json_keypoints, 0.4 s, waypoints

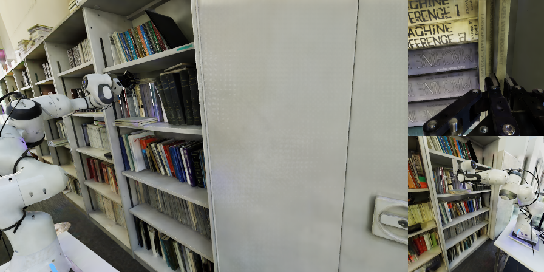R 761 334 717, 100 -1 0, 0 0 100, 11. Camera -116 -828 621, 78 58 -22, 58 -81 -9
{"arm": {"points": [641.2, 335.0, 717.0, 761.2, 334.2, 701.4, 761.2, 334.2, 732.8]}}

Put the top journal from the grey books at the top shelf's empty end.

{"arm": {"points": [488.2, 320.0, 721.4, 608.4, 315.3, 715.6, 607.7, 315.2, 735.7]}}
